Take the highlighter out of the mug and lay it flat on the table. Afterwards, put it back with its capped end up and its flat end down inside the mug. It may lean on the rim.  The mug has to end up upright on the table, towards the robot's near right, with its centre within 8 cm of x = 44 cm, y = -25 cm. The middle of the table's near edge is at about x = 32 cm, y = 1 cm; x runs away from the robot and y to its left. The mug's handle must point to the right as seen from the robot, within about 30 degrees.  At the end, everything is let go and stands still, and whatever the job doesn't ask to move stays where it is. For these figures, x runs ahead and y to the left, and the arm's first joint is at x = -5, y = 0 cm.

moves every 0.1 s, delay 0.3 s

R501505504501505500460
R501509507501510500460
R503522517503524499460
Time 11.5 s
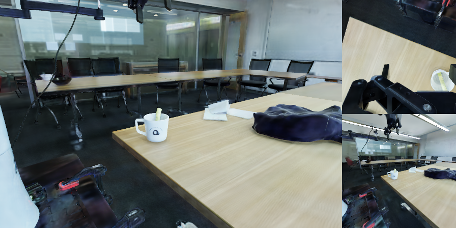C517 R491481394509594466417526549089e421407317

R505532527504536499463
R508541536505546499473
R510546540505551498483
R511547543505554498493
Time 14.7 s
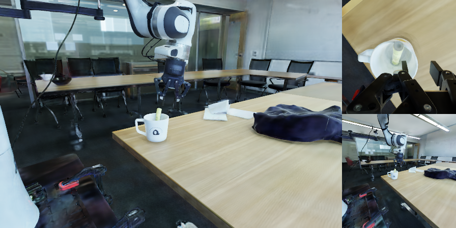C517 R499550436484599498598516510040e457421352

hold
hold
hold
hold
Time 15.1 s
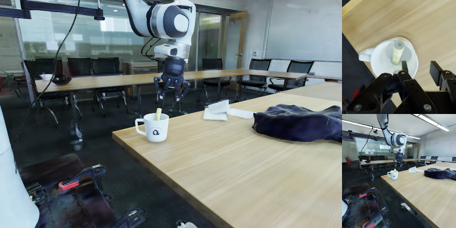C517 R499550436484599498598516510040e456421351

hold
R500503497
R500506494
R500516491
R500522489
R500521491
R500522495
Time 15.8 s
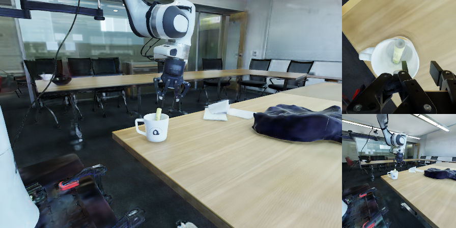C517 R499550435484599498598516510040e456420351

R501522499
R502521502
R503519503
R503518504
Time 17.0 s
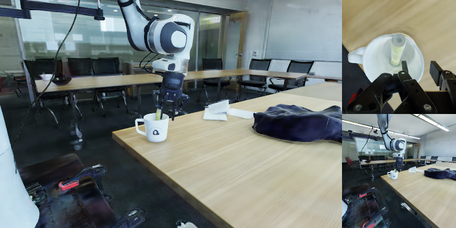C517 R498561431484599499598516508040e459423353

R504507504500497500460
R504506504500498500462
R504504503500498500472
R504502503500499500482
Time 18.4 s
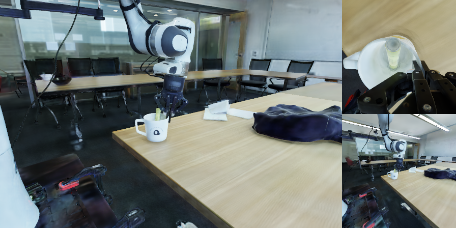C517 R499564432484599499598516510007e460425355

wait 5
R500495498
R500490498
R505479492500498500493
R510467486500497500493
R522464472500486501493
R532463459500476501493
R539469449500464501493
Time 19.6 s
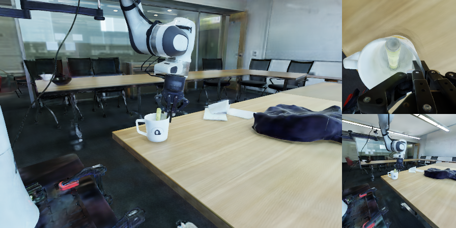C517 R500563432484599498598516511007e460424355

R540476445501457501493
R536481445501453501493
R532483446501450501493
R529483444500449501493
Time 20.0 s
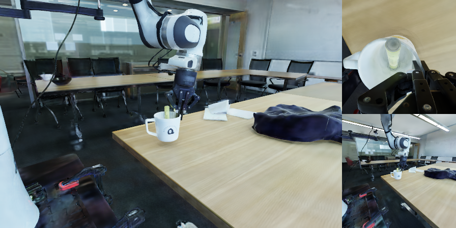C517 R511558422485599493593516534007e461423351

R526483442500449501493
R523483438500449501493
R522483436500449501493
R521483435501449500493
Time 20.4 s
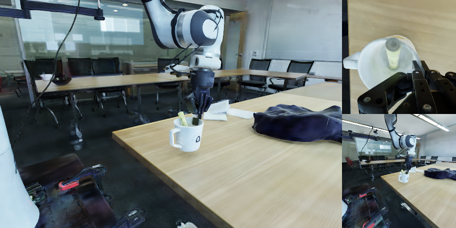C517 R523558409489599488569516570007e464422347

R521483435502449499493
R519484435503451499493
R518484435502452499493
R517484435502454499493
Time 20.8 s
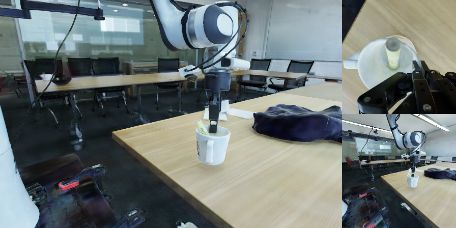C517 R535558389495598482519518596007e466421340

R517483436502455498493
R516484440502460498493
R516485444502465498493
R514489453502474498493
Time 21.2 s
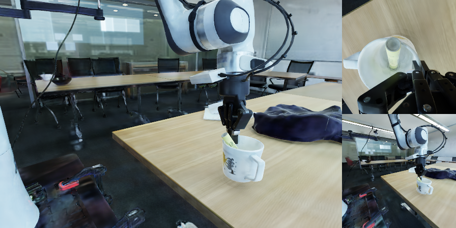C517 R544558371502598483472517595007e465418333

R514494460502480498493
R510501472502487497493
R508507481502492497493
R504512491502495497493
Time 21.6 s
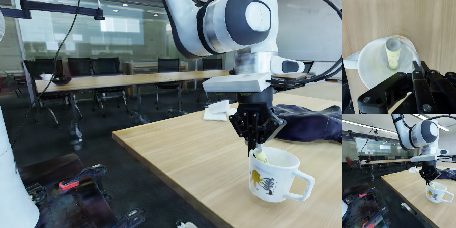C517 R551558354507599485443516581007e466417328

R501513498502497498493
R500509501502498498493
R500503502502499498493
R500500500500500500493
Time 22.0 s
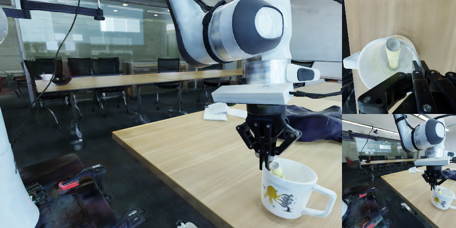C517 R554562347508599486437516576007e468418326

hold
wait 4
R499499500500500500533
R499499500500500500533
R499498500500500500532
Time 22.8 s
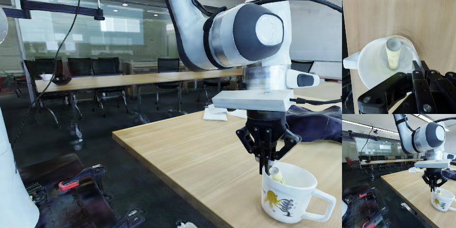C517 R554564347508599486437516576007e470419326

R500496501500500500523
R500488501500500499513
R500481501
R500466500501505502500
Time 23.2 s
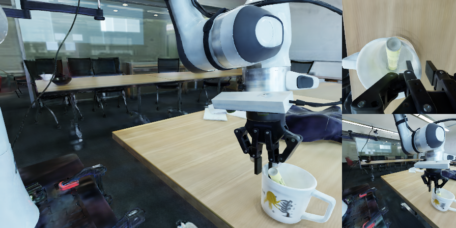C517 R553565347508599486437516576027e470419326

R498453499503510505500
R502448493505517508500
R505450487507520509500
R506463485508518508500
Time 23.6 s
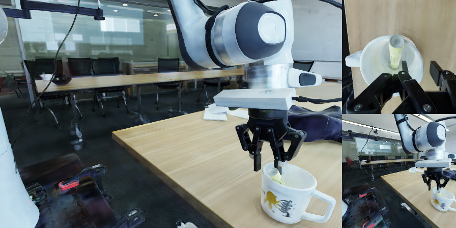C517 R555562346507599485438516577040e469419326

R504477487507514506500
R502487491506511505500
R500492495505509504500
R501494498505508504500
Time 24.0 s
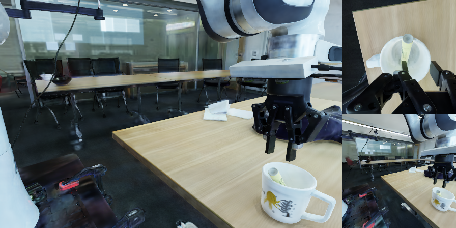C517 R557551343498599488451510586040e466417324

R501495500505506503500
R502496499505506503500
R502496498505506503500
R502496499504505503500
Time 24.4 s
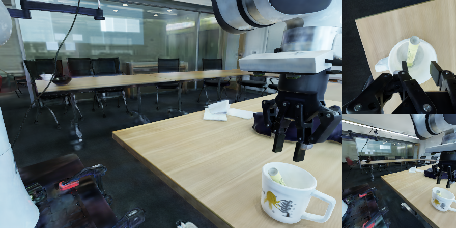C517 R558549339493599492459505591040e466417322

R501496501504503502500
R500496503503502501500
R499496504503501501500
R498495504503501501500
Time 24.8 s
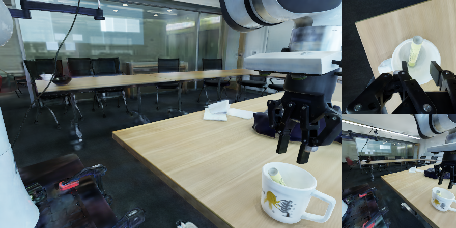C517 R559549337491599493463503593040e467417322

R498495504503501501500
R498495504503501501500
R498496502
R498497501
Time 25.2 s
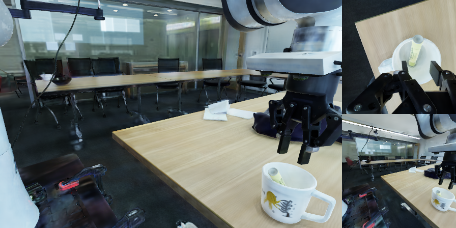C517 R560549337491599494464502593040e468418322

R498497501
R498498501
R498498501
R498498500
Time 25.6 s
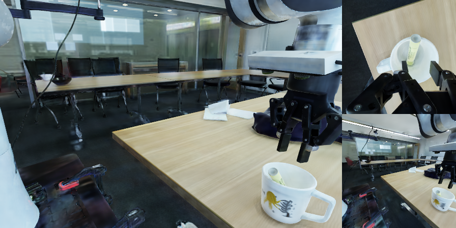C517 R560548338490599496465500594040e468418321

R498498499
R499498499
hold
hold
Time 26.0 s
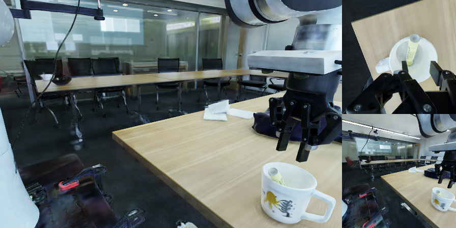C517 R560548338490599497465500594040e468418321

R498501500
R498501500
R498501500
hold
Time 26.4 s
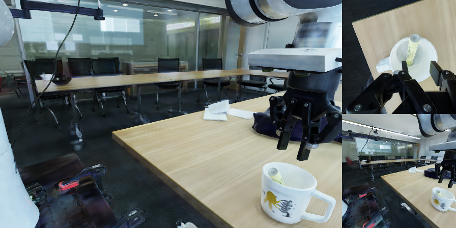C517 R559548338490599497465500594040e467417321

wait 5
R498501499499500502500
R496501498498500504500
R489503495495499511500
R485504492493499517500
R488508492491498520500
R494514491490498521500
R502517494491498515500
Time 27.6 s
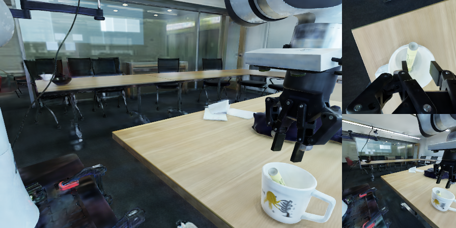C517 R555548337484599495465499594040e468418321

R508521495491498514500
R510522495491498513500
R511518495491499510500
R513517495492499507500
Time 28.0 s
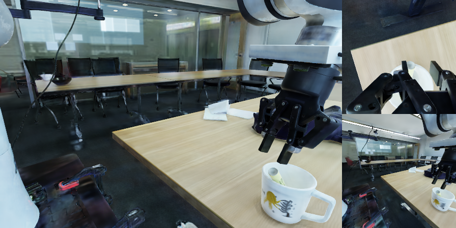C517 R549549336466594490464497593040e472421322

R513517495493500504500
R512516495494500503500
R511516495494500502500
R510515494494500502500
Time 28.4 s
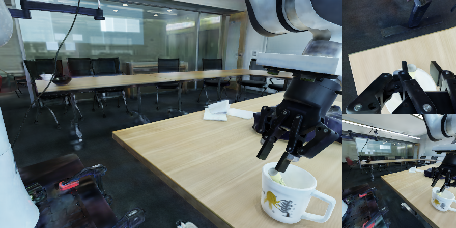C517 R549552336457589487462496593040e479426324

R510515494494500501500
R509512494494500501500
R509510494494500500500
R510508495494500500500
